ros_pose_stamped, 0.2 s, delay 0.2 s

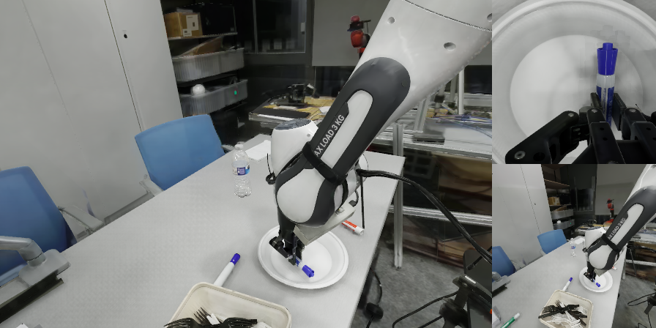R 544 -39 32, -2 -2 -100, 40 92 -3, 17. Camera 358 397 527, 52 -73 -44, -83 -55 -8
pose: {position: {x: 0.5439, y: -0.0388, z: 0.0325}, orientation: {x: -0.204, y: -0.979, z: 0.012, w: 0.007}}
gripper: {position: 0.0169}

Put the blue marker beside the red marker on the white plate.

pose: {position: {x: 0.5561, y: -0.0374, z: 0.0232}, orientation: {x: -0.205, y: -0.979, z: -0.001, w: 0.001}}
gripper: {position: 0.0005}
